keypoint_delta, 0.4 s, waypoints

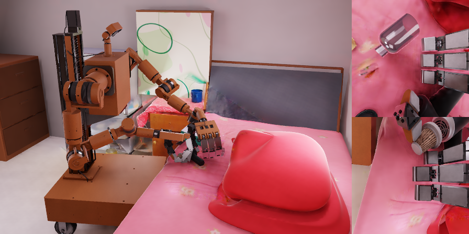R 9 827 1598, -20 97 -17, -58 3 82, 18, tips -139 -53 129, -137 -96 123, -91 -103 116, -71 -129 105. L 141 832 1679, -6 97 25, 81 19 -56, 35, tips -131 64 126, -131 103 125, -107 130 125, -83 154 113. Camera 860, 0 34 94, 100 0 0

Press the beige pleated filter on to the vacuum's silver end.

R507498504496501504502500498t501500500i500500500r499499500 L500500500496499502504501497t500500500m500500500r500500500
